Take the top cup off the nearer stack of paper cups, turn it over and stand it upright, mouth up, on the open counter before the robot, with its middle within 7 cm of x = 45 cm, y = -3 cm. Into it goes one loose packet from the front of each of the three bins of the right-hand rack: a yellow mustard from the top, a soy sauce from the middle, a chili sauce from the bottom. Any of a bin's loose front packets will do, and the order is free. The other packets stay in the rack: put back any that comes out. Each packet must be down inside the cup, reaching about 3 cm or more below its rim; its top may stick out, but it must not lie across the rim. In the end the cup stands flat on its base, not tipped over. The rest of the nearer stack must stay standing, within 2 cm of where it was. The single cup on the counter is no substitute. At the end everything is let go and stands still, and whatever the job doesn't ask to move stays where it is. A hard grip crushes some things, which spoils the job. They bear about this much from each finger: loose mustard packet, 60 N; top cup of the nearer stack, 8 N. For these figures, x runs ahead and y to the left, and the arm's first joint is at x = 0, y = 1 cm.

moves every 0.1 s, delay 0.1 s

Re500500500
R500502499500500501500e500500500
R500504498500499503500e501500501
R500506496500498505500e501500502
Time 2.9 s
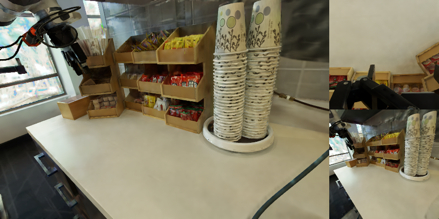C524 R419527408523597506429512570088e360444294

R499509495500497508500e501500502
R500511493500496510500e501500503
R500512492500495512500e502500503
R500513491501494514500e502500504
R499514490502493515500e503500504
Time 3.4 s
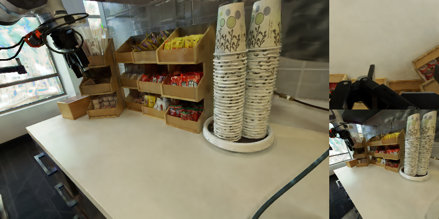C524 R419531407513599506427505568088e360444295

R498514490503493516500e503500504
R497513491505492517500e503500504
R497512492506492518500e503500504
R497510494509491518500e504500505
R499508496511491518500e504500505
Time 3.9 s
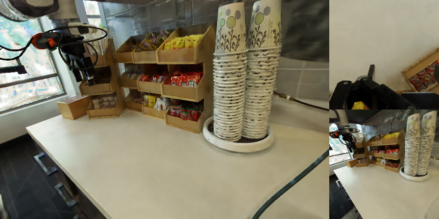C524 R419536405493599512422487561088e362444297

R500506498514491518500e505500505
R502503500517491517500e505500505
R504500502520492516500e506500504
R507497504522493514500e506500504
R511493505525494512500e506500504
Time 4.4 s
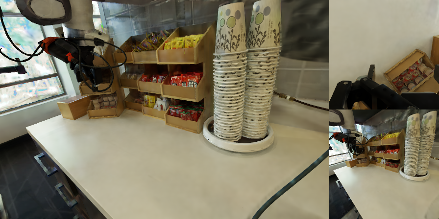C524 R420538405470591529423460549088e364443299

R515490506527495510500e506500504
R520486507529497507500e507500503
R526483507531498504500e507500503
R532480506533500501500e508500503
R537478504534502498500e508500503
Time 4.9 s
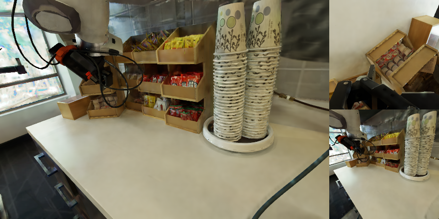C524 R427534409460573556427438528088e367443301

R543476502534505495500e508500502
R549474498534507492500e508500502
R553472494533509489500e508500501
R558471490532512486500e508500501
R562470485530514484500e508500500
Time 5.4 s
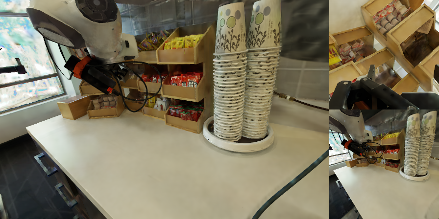C524 R445526409471545584423436508088e370443302

R564470479528516481500e508500500
R566470473526518479500e508500499
R567471467524520478500e508500499
R567473461522522477500e508500499
R566474456519523477500e507500498
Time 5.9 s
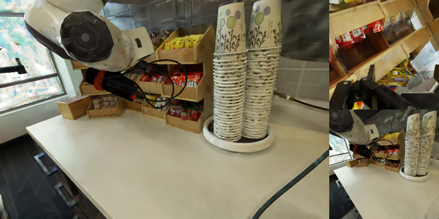C524 R470515401500518598412453509088e373444302

R564476451516524476500e507500498
R561478447513525477500e506500498
R557480444511526477500e506500497
R553482443508526478500e505500497
R548484442506525479500e505500497
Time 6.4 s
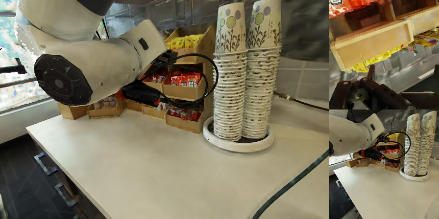C524 R495508383534496594409474531088e376444301

R543485442504524481500e505500497
R538487443503523482500e504500498
R533489445502522484500e504500498
R528491449501521486500e503500498
R523492455500518488500e503500498
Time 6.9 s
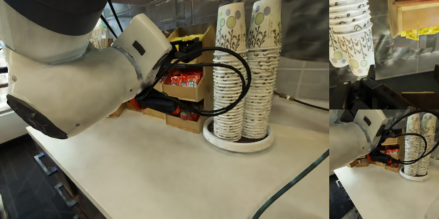C524 R512504362558482580419490557088e378444300

R518493461500516489500e502500498
R514494467500513491500e502500498
R510495473500511492500e502500499
R506496481500507494500e501500499
R503497488500505495500e500500500
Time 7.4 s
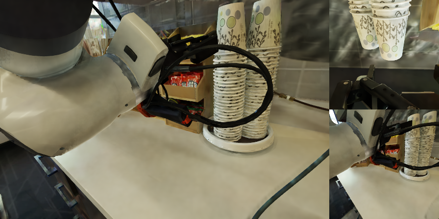C524 R518502350569477569429497570088e379444299

R501497493500503496500
R500497496500502497500
R499497497500502497500
R499497497500501497500
R499497498
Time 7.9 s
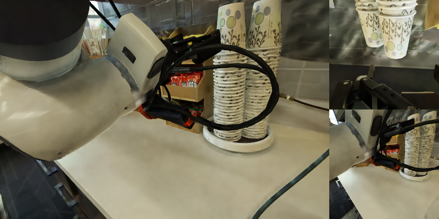C524 R519502348570476567431499572088e379444299

R499498498
hold
hold
hold
hold
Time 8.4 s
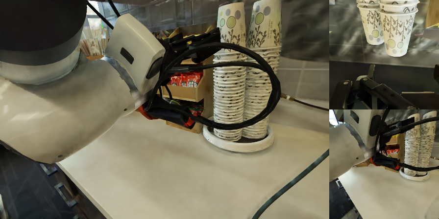C524 R519501347570474566431500573088e379444299

hold
R504499503
R507497507
R517493517
R527489525
R536488532
R542488537
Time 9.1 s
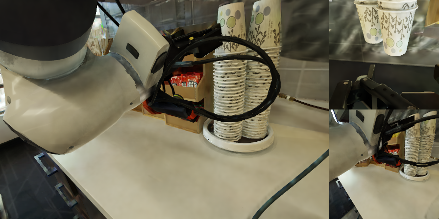C524 R521499351570472566431500572088e381444300

R542491536
R543493536
R543495534
R537497528
R535500526498501502484
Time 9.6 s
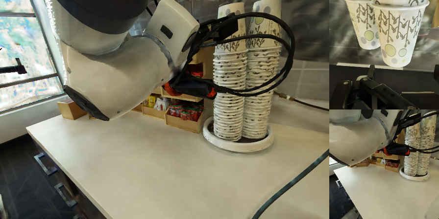C524 R532494363569472567431500572088e390446301

R532502523498501502484
R527502519498501502486
R525503518499501502495
R522503515
R520504514
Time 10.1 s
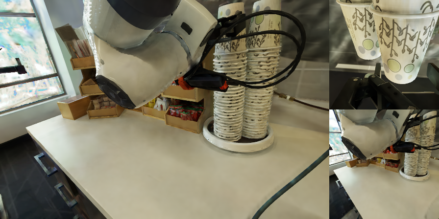C524 R540494369569472566431500572072e397449301

R517504512
R516503512
R515503512
R514503511498501502500
R513503510498501502500
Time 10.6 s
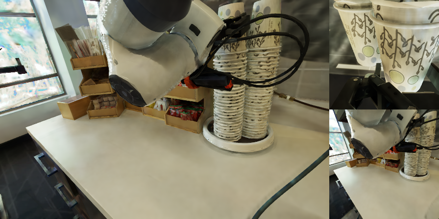C524 R543495372570472566431499572072e401450302

R512503509
R510503508
R509503507
R508503506
R507502505
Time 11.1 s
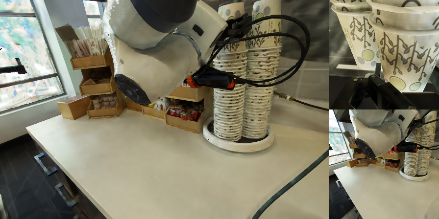C524 R545495373570472566431499572072e403451302

R506502505
R506502505
R505501504
R504501502
R503501500
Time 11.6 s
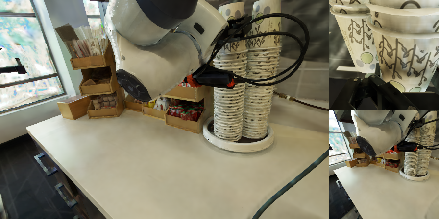C524 R546495375570474566431499573072e403451302

R502501498
hold
hold
hold
hold
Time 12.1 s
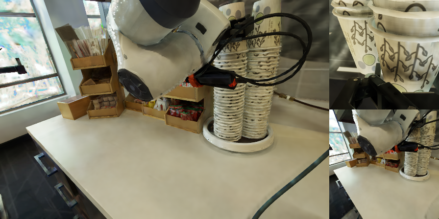C524 R547496374571474566432499573072e404452302

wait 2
R499502500
R499505500
R499505500
R499508500
R499509500
R498509500
R498508500
R498506500
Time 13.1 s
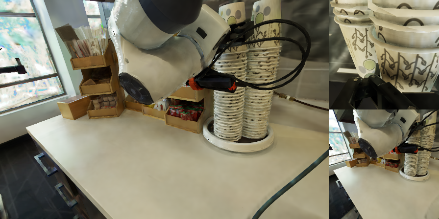C524 R547498375571475566432499573072e405452302

R497504500
R497504499
R497505499
R497506499
R497506499
R497507499
